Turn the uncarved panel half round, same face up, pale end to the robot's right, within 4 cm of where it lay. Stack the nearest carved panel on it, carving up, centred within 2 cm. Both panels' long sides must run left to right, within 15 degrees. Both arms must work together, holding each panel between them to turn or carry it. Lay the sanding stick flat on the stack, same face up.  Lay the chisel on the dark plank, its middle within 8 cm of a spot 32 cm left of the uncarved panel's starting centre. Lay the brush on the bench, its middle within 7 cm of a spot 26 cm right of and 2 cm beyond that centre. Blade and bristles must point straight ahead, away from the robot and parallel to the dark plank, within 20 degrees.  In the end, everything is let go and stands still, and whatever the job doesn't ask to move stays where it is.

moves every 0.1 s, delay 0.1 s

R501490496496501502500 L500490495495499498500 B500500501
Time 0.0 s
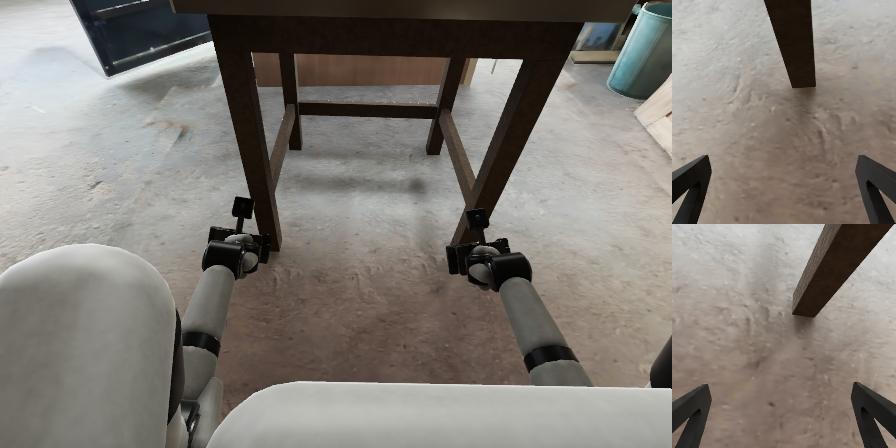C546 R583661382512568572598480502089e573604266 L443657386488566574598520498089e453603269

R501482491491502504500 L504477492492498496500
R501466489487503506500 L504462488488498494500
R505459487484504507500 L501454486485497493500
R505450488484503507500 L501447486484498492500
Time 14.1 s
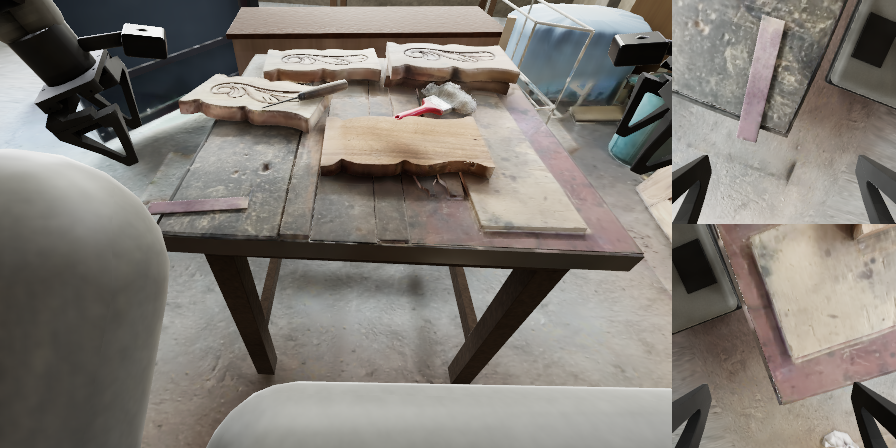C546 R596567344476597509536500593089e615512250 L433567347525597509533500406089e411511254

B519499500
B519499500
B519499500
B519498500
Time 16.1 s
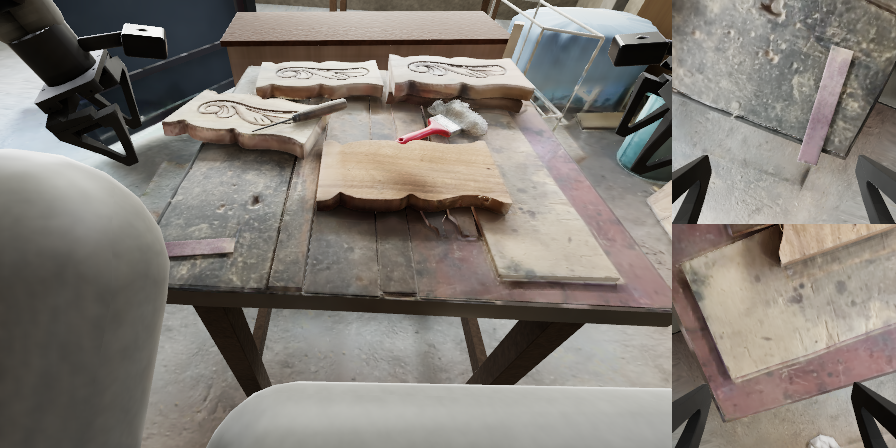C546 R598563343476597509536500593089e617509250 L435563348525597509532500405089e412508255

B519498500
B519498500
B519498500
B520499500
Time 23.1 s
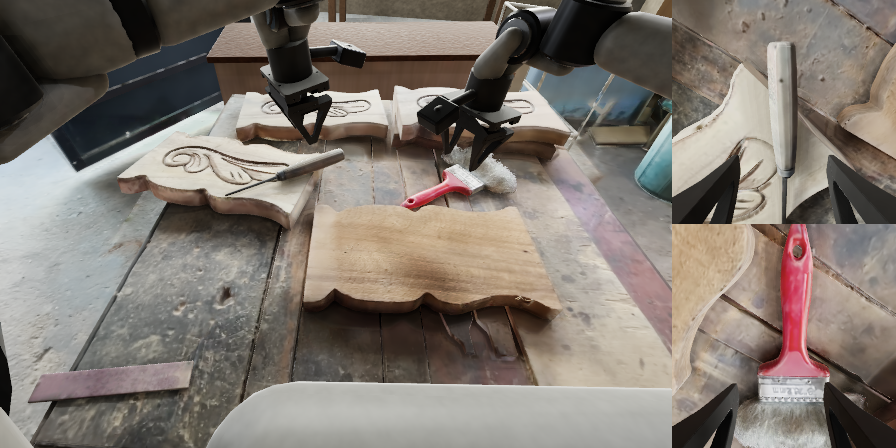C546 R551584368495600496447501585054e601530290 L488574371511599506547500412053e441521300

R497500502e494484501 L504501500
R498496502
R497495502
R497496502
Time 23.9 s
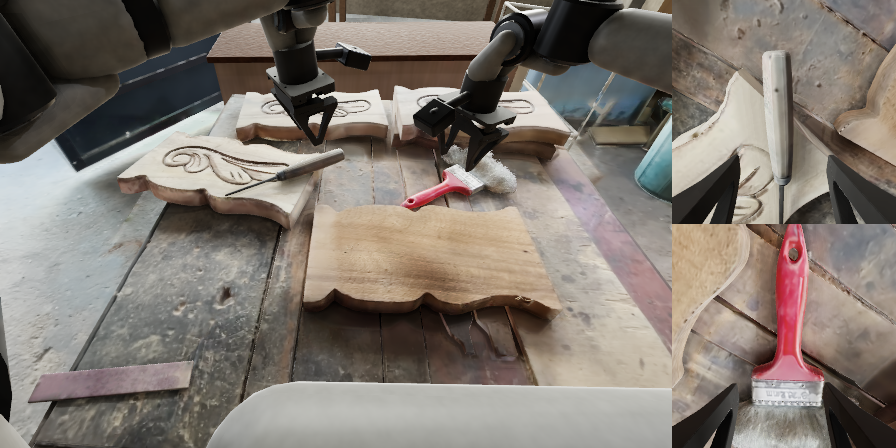C546 R550584368496600497446500584054e600527291 L490574371511599505547499412053e442521301

hold
hold
R497511500500501500500 L499510500
R494523501500503500500 L498521500500499500500
R495520500 L498519500
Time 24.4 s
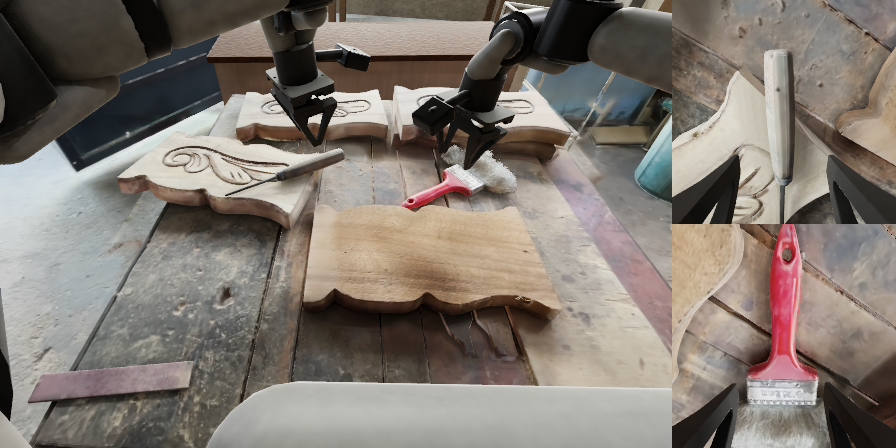C546 R549585370495600500447497585054e599528291 L489578371511599505548499412053e442522301

R497524496497502500500e495499503 L498518500
R500522498e494496503 L499513502
R500519499 L500515501
R498511500 L499513501
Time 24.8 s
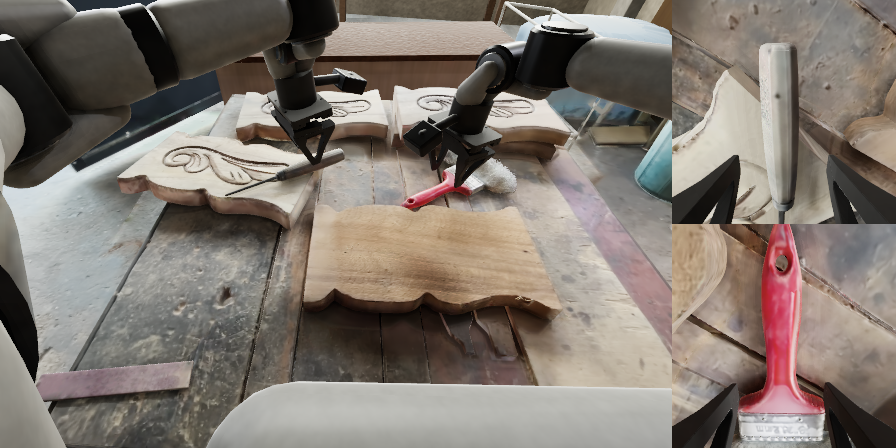C546 R548595369495600497448500585054e598529292 L488586371510599504548498412053e441527302

R499511500 L499508502e500500500
R501512499 L500506503e500498500
R502513498 L500504502
R502513497e497497501 L499507501500500500500
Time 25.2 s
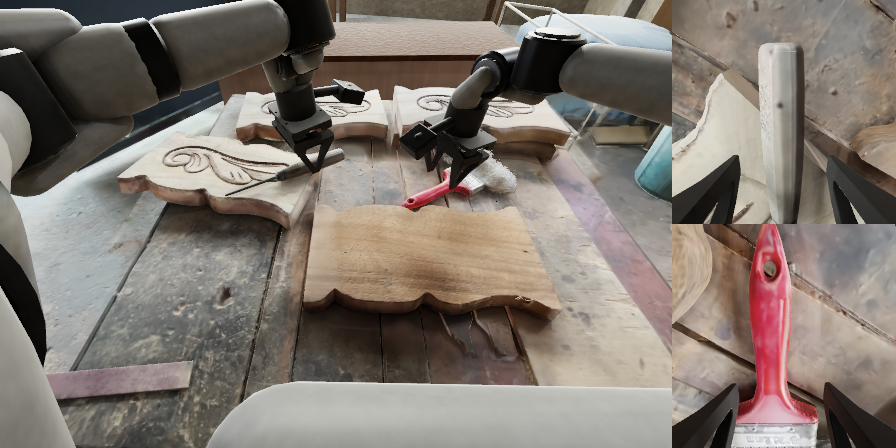C546 R547596370494600498448498585054e597529293 L488588371511599505549499413053e440529302

R502513498e496496501 L500508501
R502510498 L500509500
R499505500 L501507500
R500503500500500499460 L501504500501500499460
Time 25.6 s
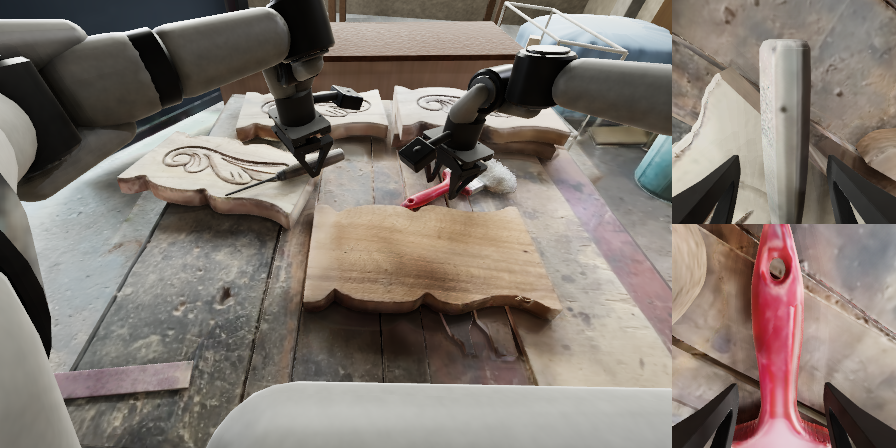C546 R548601369495600497448500586047e596529293 L487591371510599505549499413046e440530302

R501502499500501499460 L501501501501500499460
R501501499500501500460 L501501500500501500461e501495499
R501500499500501500477 L500499501500500500477e501494499
R502501499499501499478 L499497502501500500477
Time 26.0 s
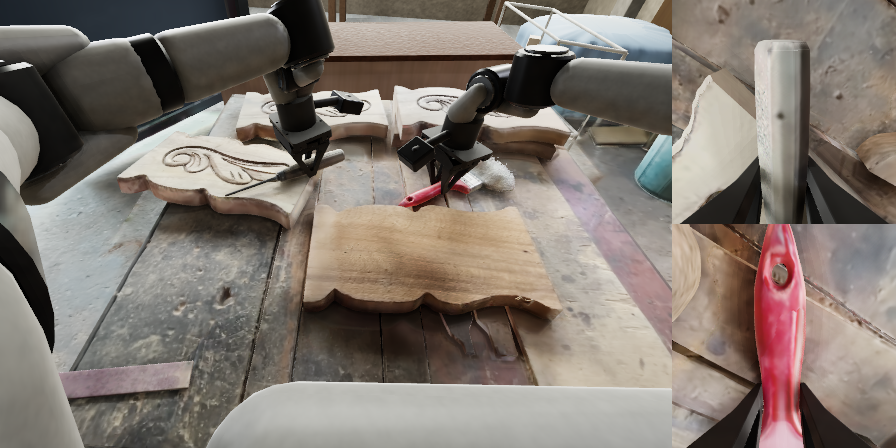C546 R547601369495600498448499586023e596529293 L488592371510599505550499413024e440531302

R502501499499501499478 L500498501501500499477
hold
hold
hold
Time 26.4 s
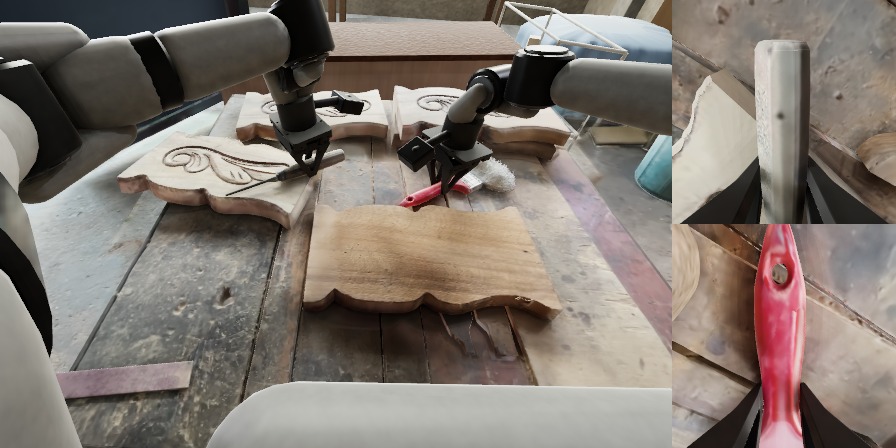C546 R548601369495600498449499586023e596529293 L488592371511599505549499413024e440530302

hold
hold
hold
hold
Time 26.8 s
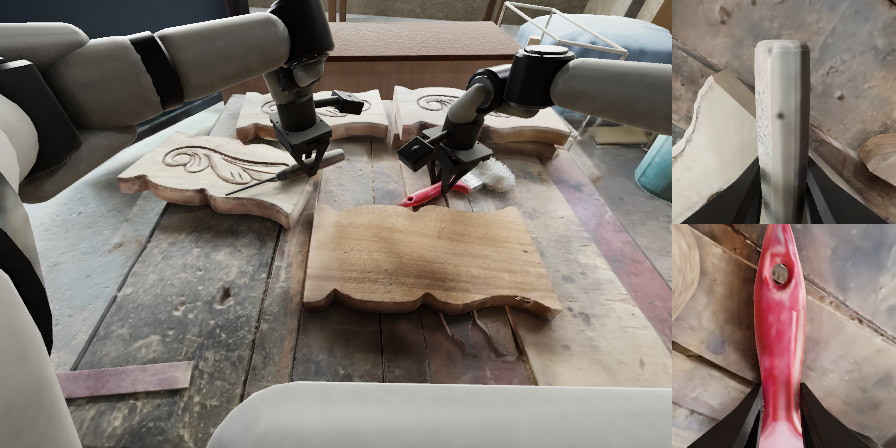C546 R548601369495600498449499586023e596529293 L488592371511599505549499413024e440529302

R500485499 L500487498500503500490
R500470499 L498475496500505500490
R508462496502496501490 L493474492500509501490
R515462491502491501490 L489484488501513501490
R519471491501492500490 L488496487499511501490
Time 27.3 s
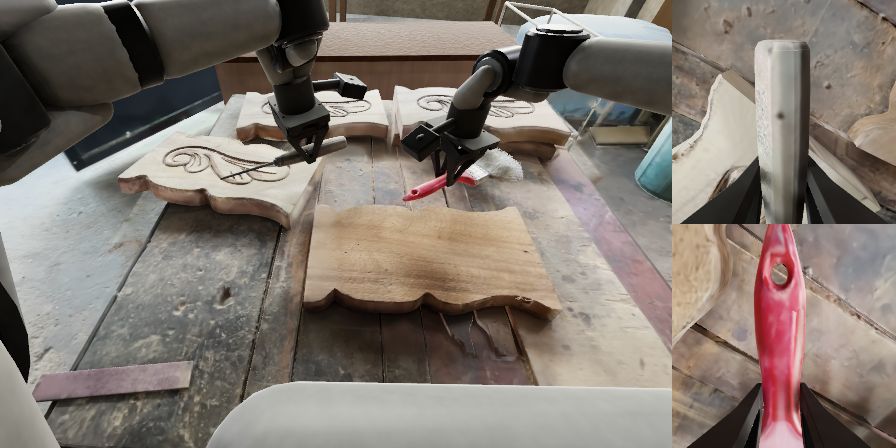C546 R550591366496600496444501583023e598525290 L488584369512599506537501407024e437524299

R523484488501490500490 L486499487499510501490
R524493481501485501490e513485479 L487498486500513501490
R525496481501487501490e512486479 L488497486500512501490
R527496483502488501490 L485499487500511501490
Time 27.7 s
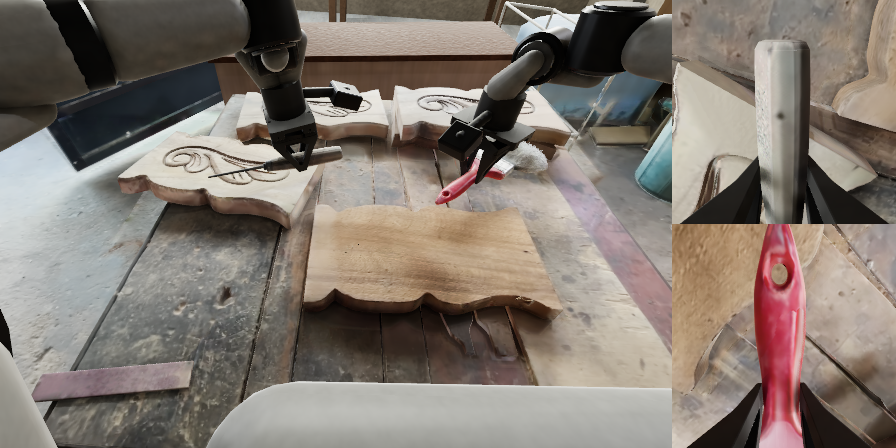C546 R559588359497600495431502572023e603520283 L484584364514599502521499402024e432521293

R528496482502486501490 L485499487500513501490
R524497482501487501490 L486499487500512502490
R525498482501487501490 L486499487500511502490
R526499480501485501490 L487498485500513501490
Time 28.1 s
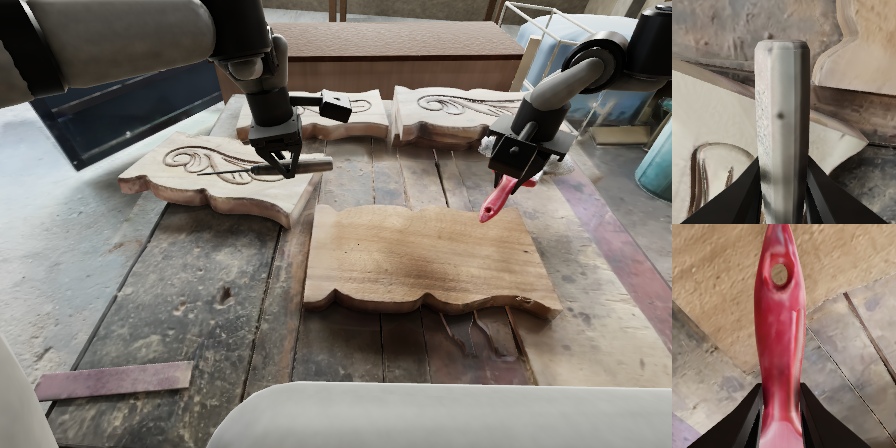C546 R569587351498600495419501559023e607517276 L481584359514599501503500400024e427518287

R525500481501487501490 L486499487500512501490
R526500481501487501490 L485499487500512502490
R525499479500485502490 L486500485500513502490
R524499481500487501490 L487500486499512502490
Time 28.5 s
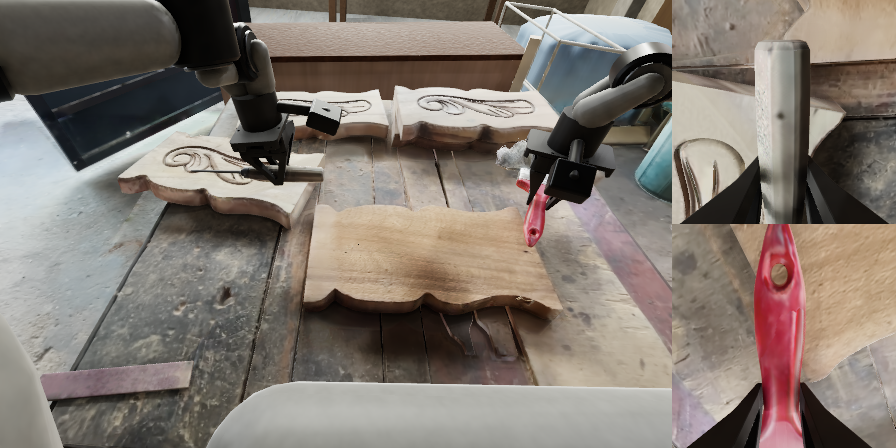C546 R579588342499600494409501541023e610516269 L477584354514599498484501401024e423516281

R525498482501488501490 L485500487499511502490
R527497480501486501490 L485500485500513501490
R526498481501487501490 L487501485499512501490
R525498482501487502490 L485501486499511502490
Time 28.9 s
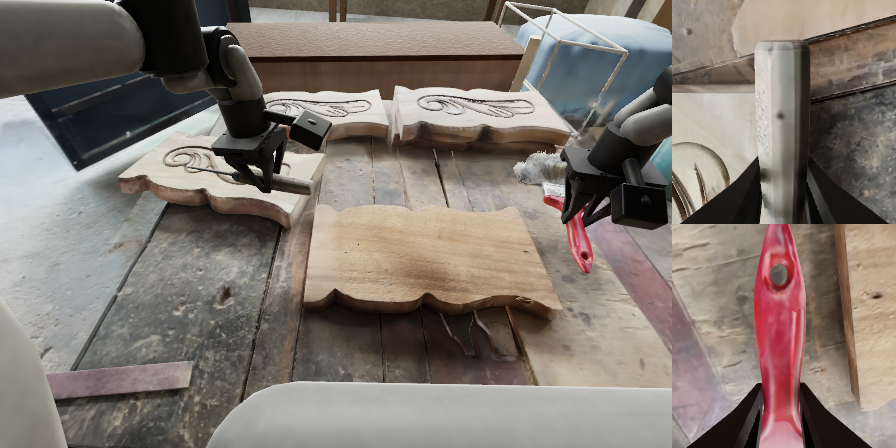C546 R590588334500600495402501521023e612514263 L473584349513599497465501406024e419514275

R527499479500486502490 L486502485499513502490
R525499480500488501490 L487502485499512501490
R525503479500487501490 L486502485499512501490
R524505477499485501490 L485502483499514502490
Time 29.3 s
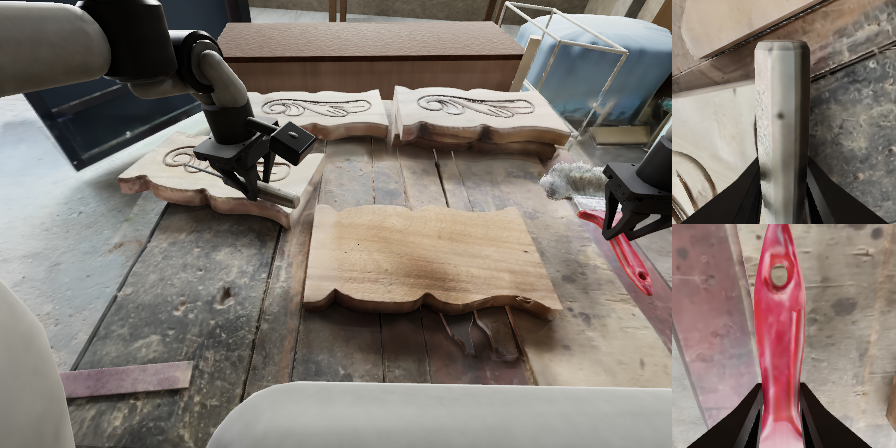C546 R599588328500600497400500505023e614514259 L470584344513599495450502414024e418513270

R522507478498489501490 L487502486500512502490
R512517484498494501490 L486502484500513502490
R505524491498497501490 L484502481499516501490
R501527494 L482502479499518501490
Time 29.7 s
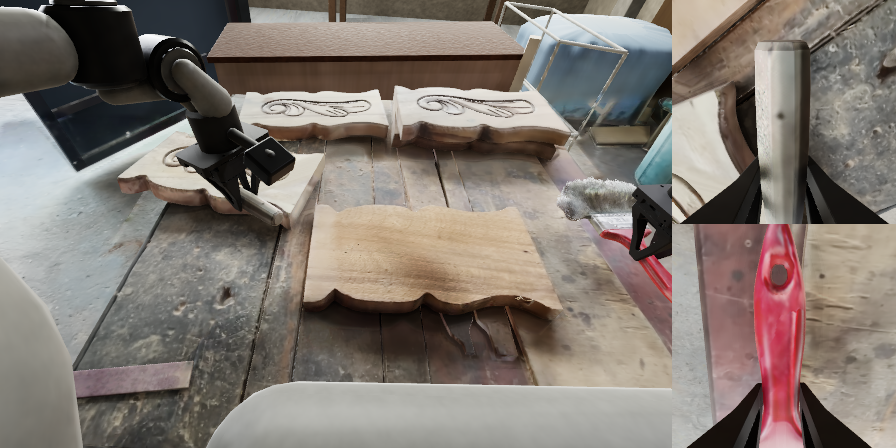C546 R606594322501600495400500494023e616516256 L466584338511599493432502427024e416512266

R500524498 L480502480499518502490
R498511500 L481501480500518502490
R498502500 L480501480500518502490
R498499500 L480501481500518502490
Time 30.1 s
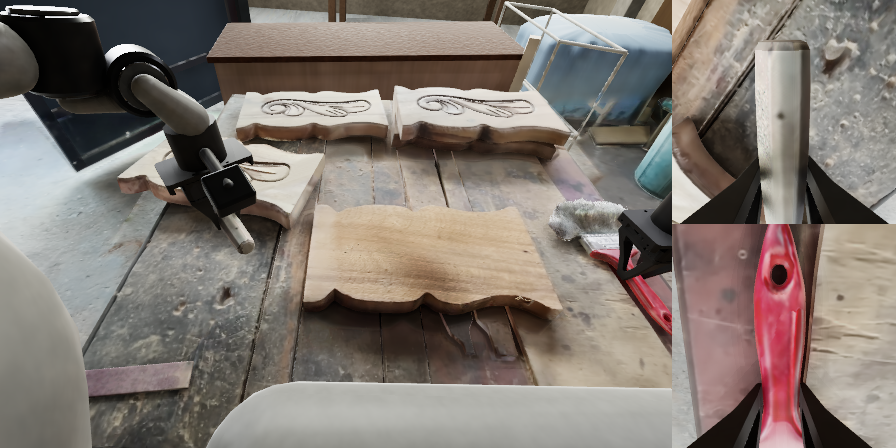C546 R606601321501600494400500494023e617518257 L461585329508599489414501449024e415511261

R498499500 L481501482500518502490
L481501482500518501490
R498499500 L482500483500518501490
L481500483500517501490
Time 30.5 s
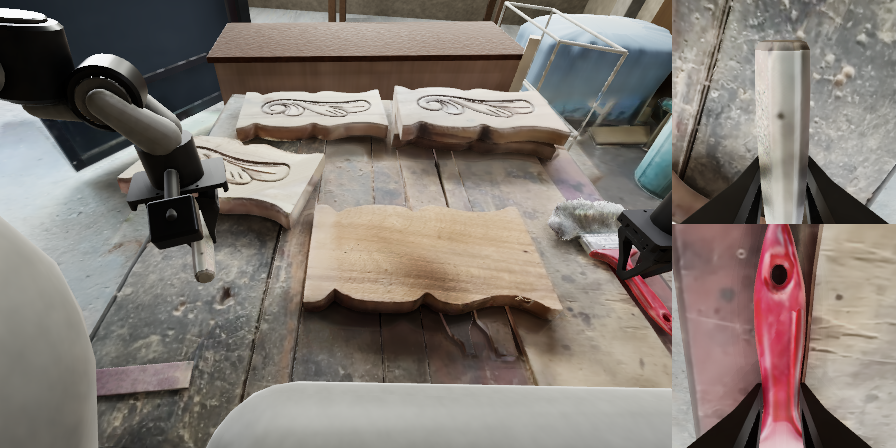C546 R606601321500600494400500494023e617518257 L454585320504599487403501478024e414510257

L482499483501518501490
L483502484501517501490
L484505485500516501490
L489514488500512501490
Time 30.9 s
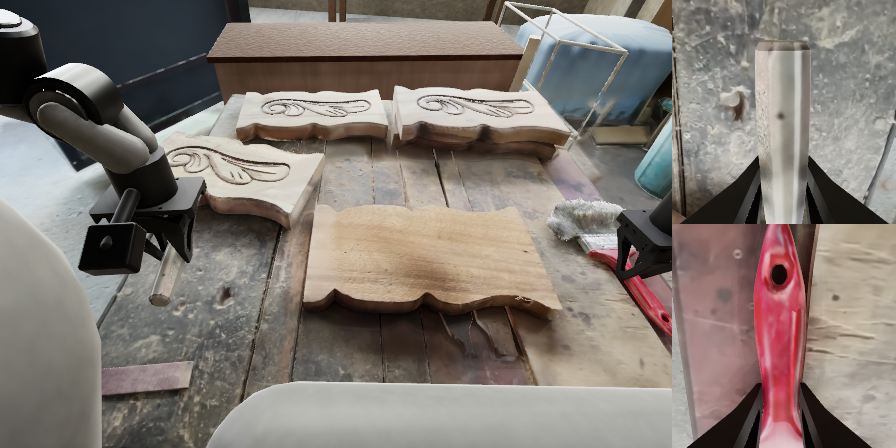C546 R606601321500600494400499494023e617518257 L449586315501599487400501499024e414510255

L492520492500508501490
L495515495500504501490
L496512498
L497512500
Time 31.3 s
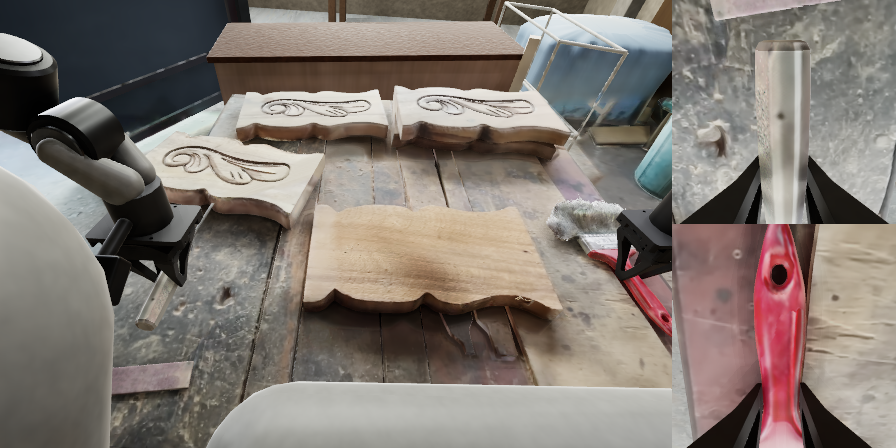C546 R606601321500600494400499494023e617518257 L447593312500599487400501507024e413512256

L498514501
L498509501
L499507501
L499507501
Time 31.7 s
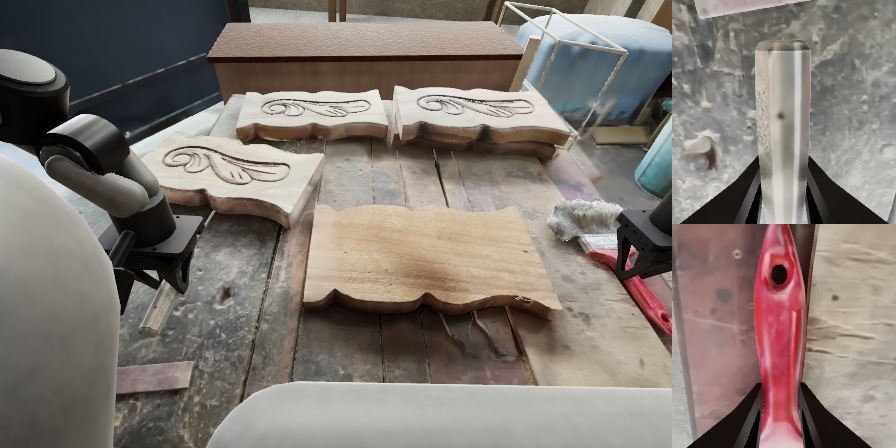C546 R606601321500600494400499494023e617518257 L447597312499599487400500507024e413513256

L499508501
L499508501
L499508501
L499508501
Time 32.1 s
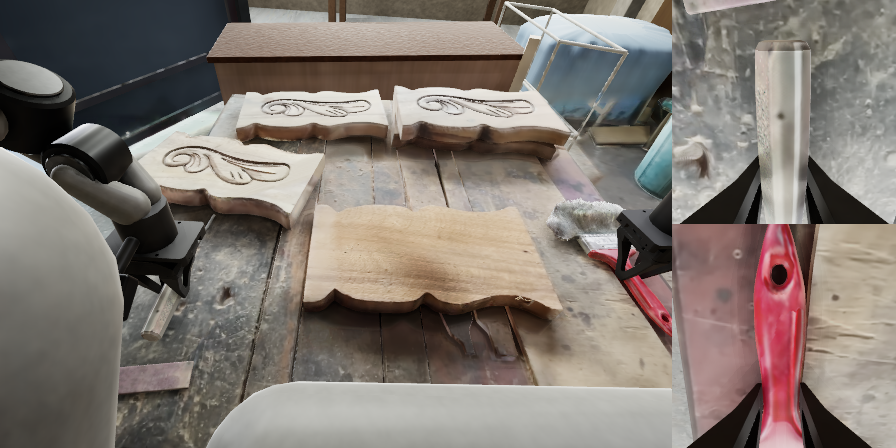C546 R606601321500600494400499494023e617518257 L446599312499599487400500506024e412514257

L499505501
L500502501
hold
hold
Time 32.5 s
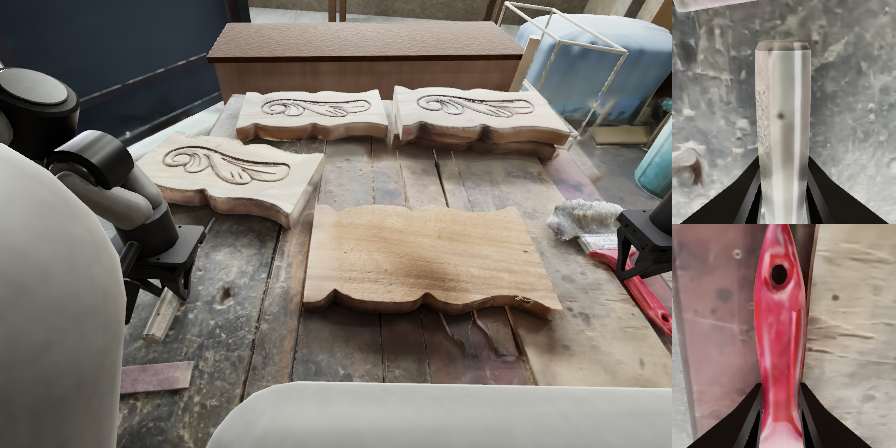C546 R606601321500600494400499494023e617518257 L446600312499599487400500506024e412514257

R500499500500500500521 L500500501501500501521
R500499500500500500521 L500500501501500501521
R500499500500499500519 L500500501500500500519
hold
hold
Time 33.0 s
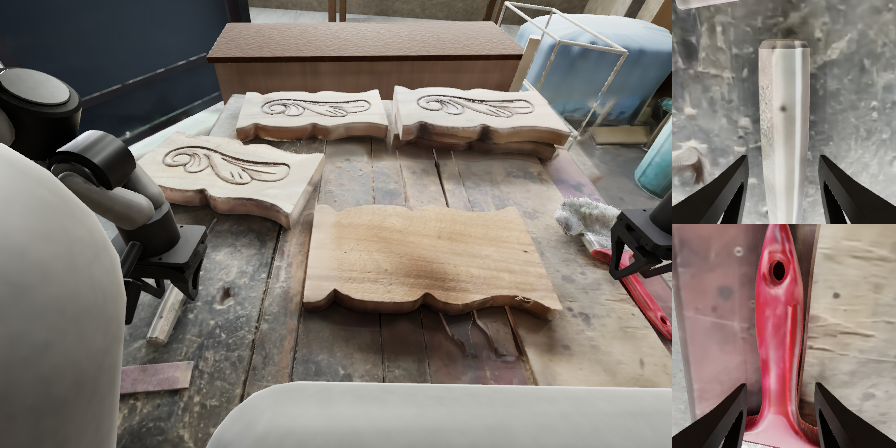C546 R606600321500600495400499493042e617518257 L446601312499599488400500507043e412514257

hold
hold
R500496499 L499485500
R500493499 L499470500
R501487500 L502461500500495501500
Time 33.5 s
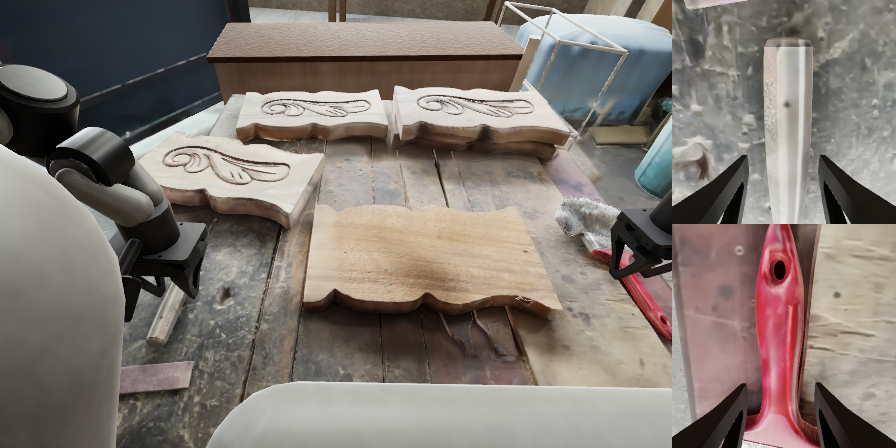C546 R606600321499600494400499493042e617518257 L447596312500599487400501507043e413513256

R501483501 L505463501500489501500
R503480502 L508476500500484501500
R503479502 L509489500500481501500
R503477503501501499500 L511497498499480500500
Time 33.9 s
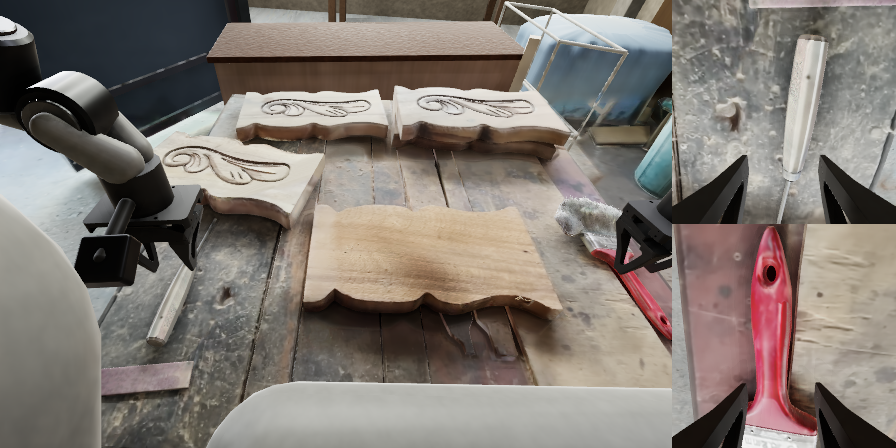C546 R605593321499600494400498493042e616516256 L451586314502599487401500483043e414509252

R501477503501502499500 L512498497498480500500
R498481505499504499500 L512497498498480500500
R493485507498505499500 L513498497498480499500
R488489511498504499500 L513499498499480499505
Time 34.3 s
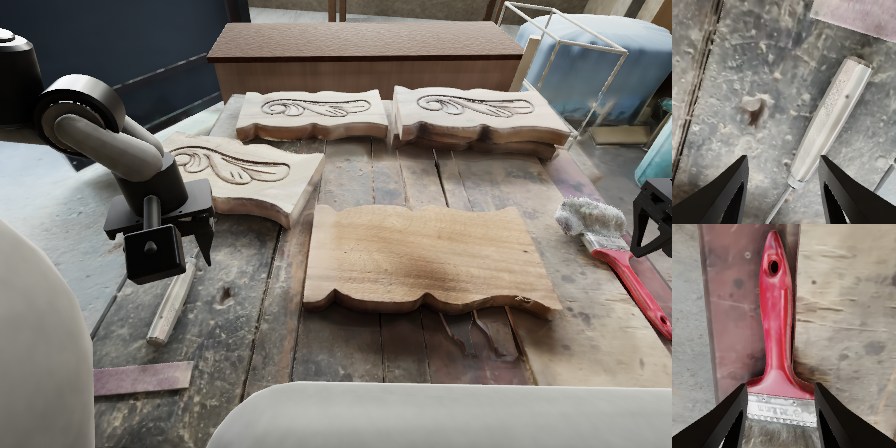C546 R604588322499600492400499499042e615514257 L456586314506599487409501459043e414507249

R487490513499504499500 L512499498499480500505
R488493513499506499500 L513498498499480500500
R488496513498507499500 L513498497498480499500
R488496514498506499505 L513498497498480499500
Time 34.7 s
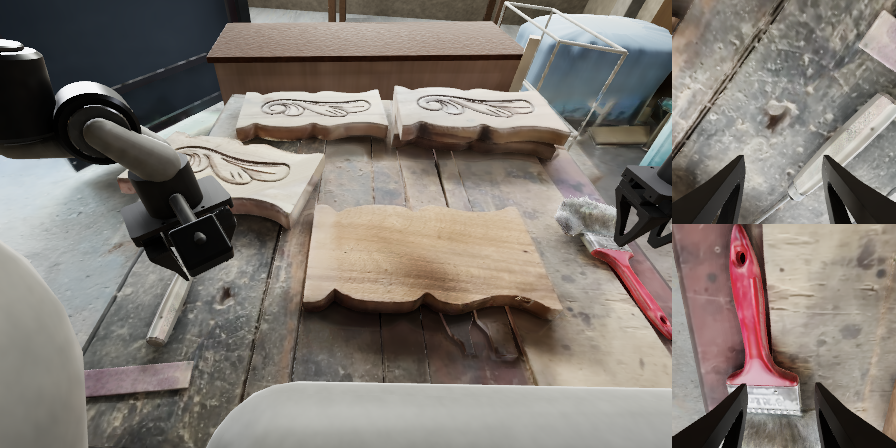C546 R599586325498599488400499507042e612513261 L460586313510599488424500435047e415507246

R487496514499506499505 L513499498499480499500
R487496513499506499500 L514499498499481499500
R489497511498507499500 L514499498499480498500
R489498511498507500500 L515498498499480498500
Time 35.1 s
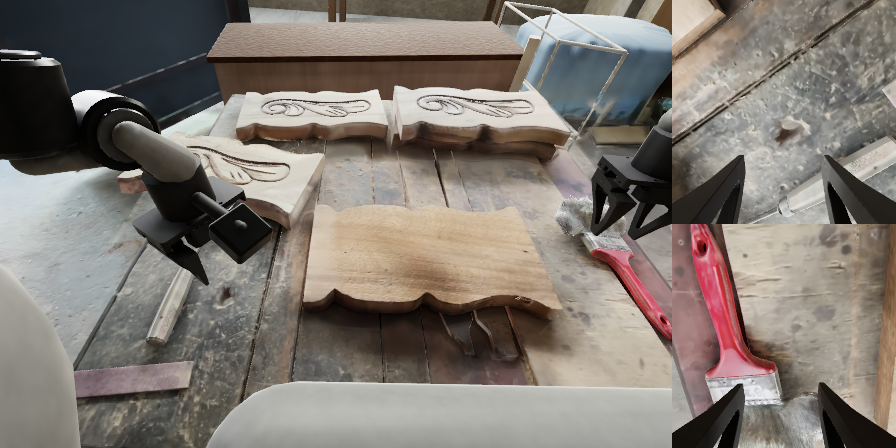C546 R594586329496599485401499516046e610512266 L465586313514599490445499417047e415506244

R489498511498507500500 L515498498499480498500
R489498511497507499500 L515499498500481498505
R489498511497506499500 L515499498500481498505
R488498511498506500505 L516499497499481498500
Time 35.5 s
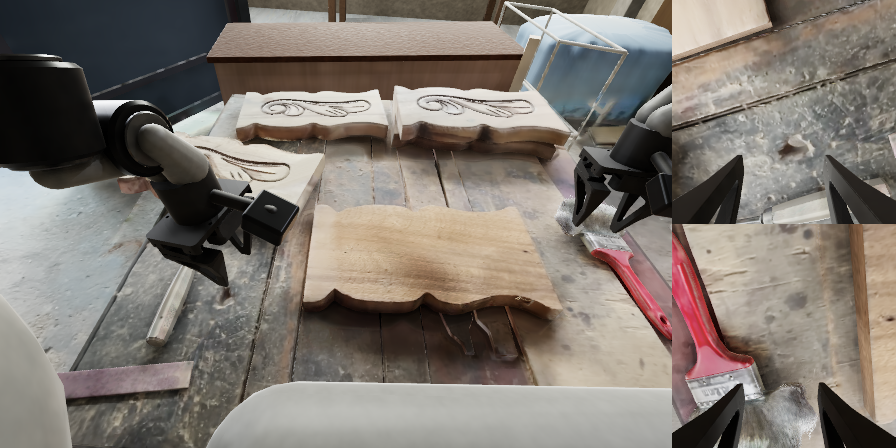C546 R589586333494598482403498525046e608512269 L470586313518598495472500404051e416506244

R489498511498507500505 L517499498499481499500
R489498510497507499505 L517500498499481499500e507493510
R489498510497507499500e489495511 L517500497499482498500e509491511
R488498510497506500500e489494511 L513494504502482500500
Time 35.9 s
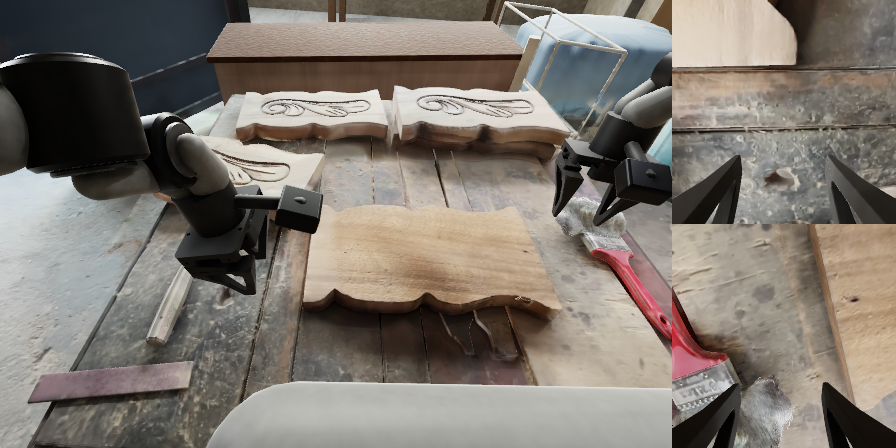C546 R584587336491597477407500536052e605513273 L476588312522598499503498400051e417505249

R488497512498507500500 L514493506503481500500
R486497512498507501500 L515498500500481499500
R488497511498506500500 L517500497499482498500
R489498510498507500500 L516500498500482498505e507496520
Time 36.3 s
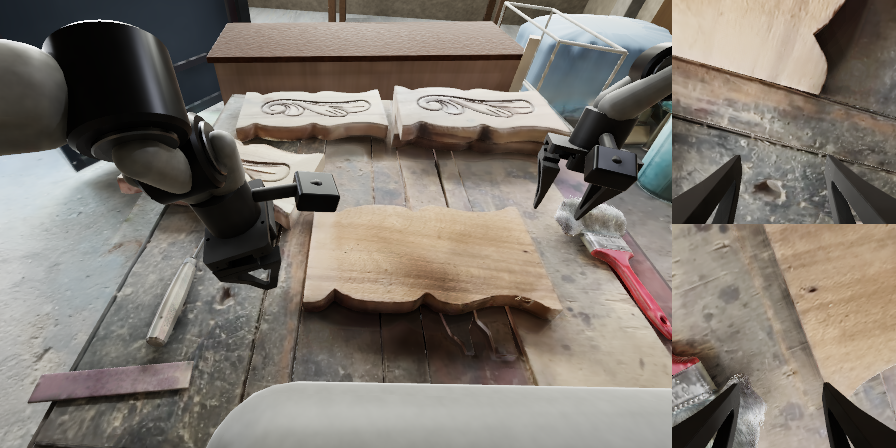C546 R579586340486596476410498544052e603512277 L482586313522597507531500405052e419504255

R488499510498507500500 L515501498500481499505e509494519
R489499509497506500505e489496510 L512499501500480500500
R491499508497506500505e488495510 L513498500500483500500
R493497507499504500500 L508501498499489500500
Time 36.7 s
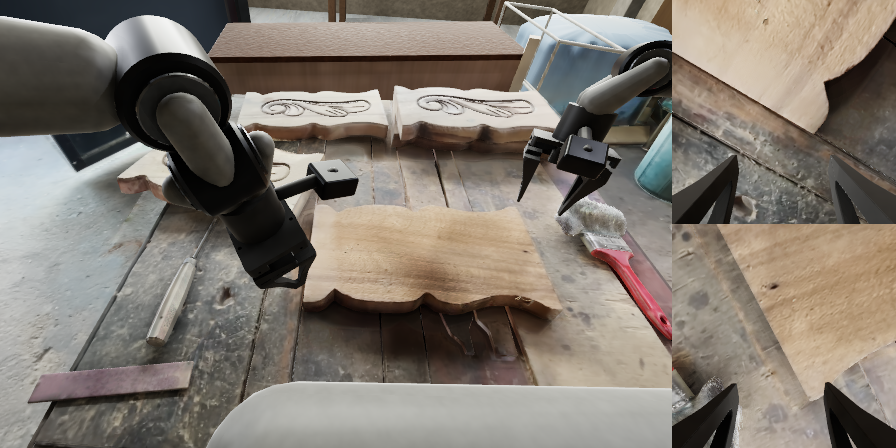C546 R575587343483595473414500552056e601512280 L487586313520597514554501416055e422503261

R493495507500503500500 L508501498499490499500
R495496507500503500500 L508499500500489498500e511488503
R495498507499503500500 L509499500501489499500e514485502
R497498505 L507496502502493500500
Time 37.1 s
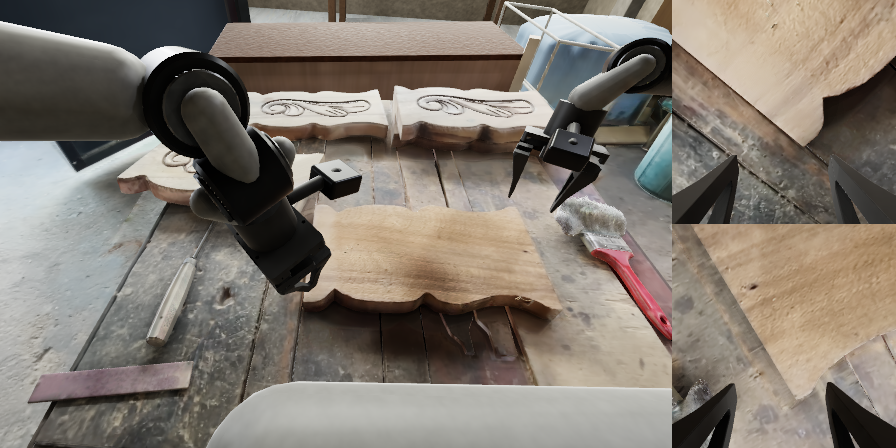C546 R573586345481594473416499555056e599512281 L489588312519597515565499424055e424501264

R497499503499503499500 L507497502501493500500
R497499504499503500500e492495504 L506499500500491499500
R495498504499503500500e491495505 L506499500500492499500e519480497
R495497505 L505496502501495500500
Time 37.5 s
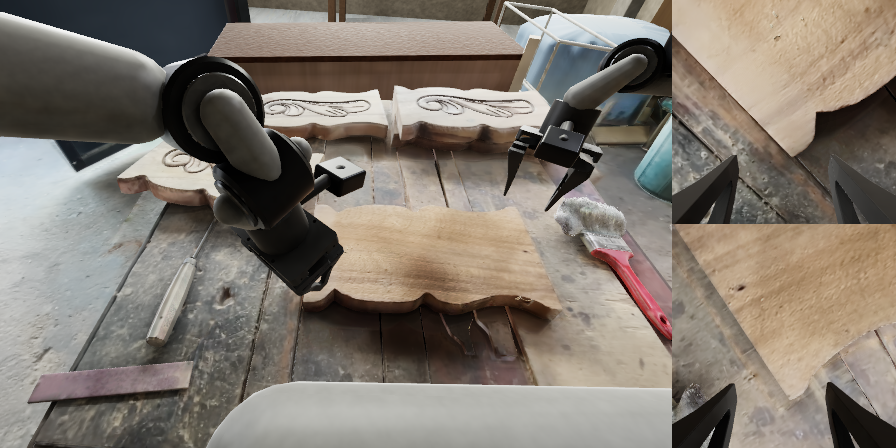C546 R572587345480594472419500558056e598512282 L491587313518597518573499432055e428497264

R495495505 L504495503
R497497503 L502499499e505494499
R499497503 Le504495498
R499497503
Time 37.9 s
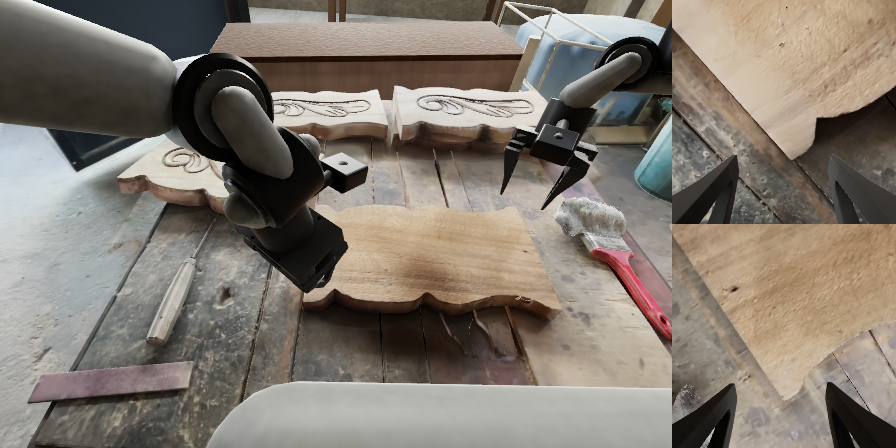C546 R571587346480594472418500558057e597511283 L491586314516597520574501433055e431494263

R500497502 L503499499
R500497502 L502500499
R500497502
R500498502
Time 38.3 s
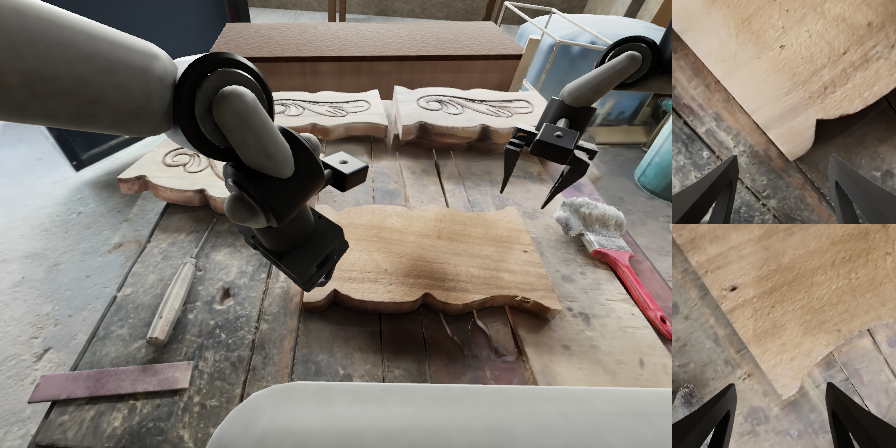C546 R571586346480594472418500558057e597511283 L492586314517597519574500433055e432494263

hold
hold
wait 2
R499508500 L500507500
R499516501 L501516499
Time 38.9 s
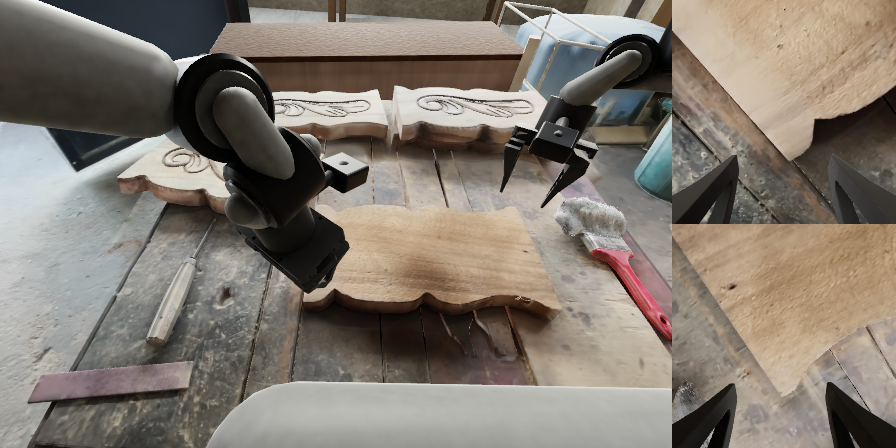C546 R570586347479594473419498558057e596512283 L492587313518596519574500433055e432494264

R500521499 L500520498500499500500
R501522497 L500518498e512494508
R501518497 L499512500e514491506
R501513499 L501505502
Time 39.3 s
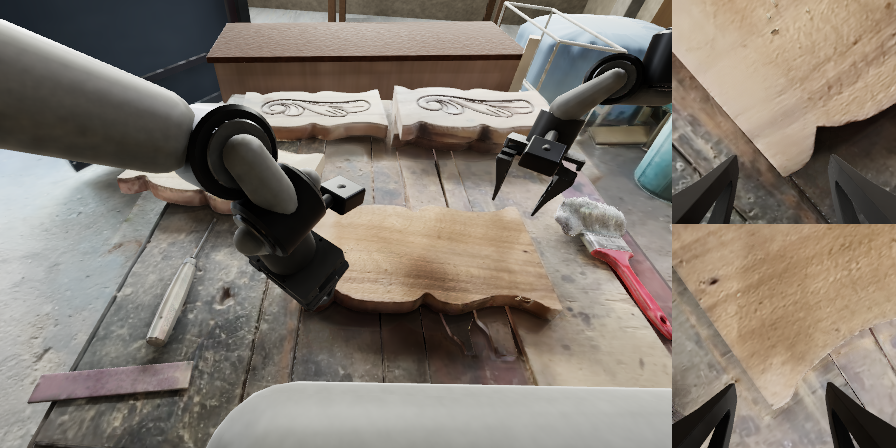C546 R569593348479594474419498558057e596514285 L492595312518597519575499434055e435493267

R501511498 L502504502
R501511498 L500507500500499501500e510494504
R501511498 L499508499e512493504
R501511498 L500506500
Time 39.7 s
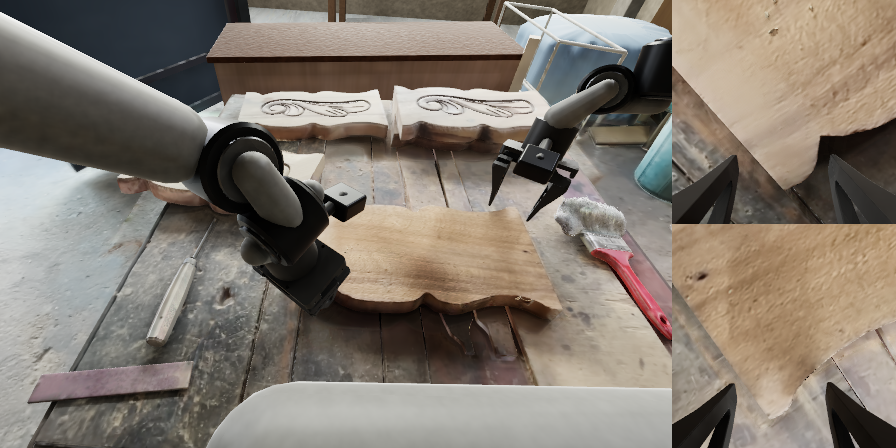C546 R569595348479594474419498558057e596515286 L492598312517597519576499435055e438492269

R501511498 L502505501
R501509498 L500505499
R501506497499499500460 L500503499500500500460
R502504498499499500460 L499501500500500500460e505496499
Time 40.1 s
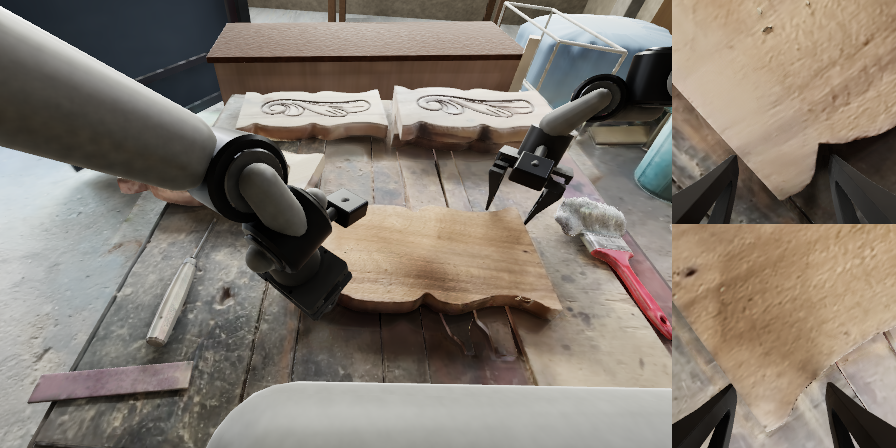C546 R569598348479594473419499558044e596516286 L493599312517597520576500435042e440491270

R501503498499500500460 L501500499500501500460e505495499
R500503497499500500463 L500500500500501500460
R500503497499499500463 L500500500500501500460
R500502497499499500463 L500500499500500500460
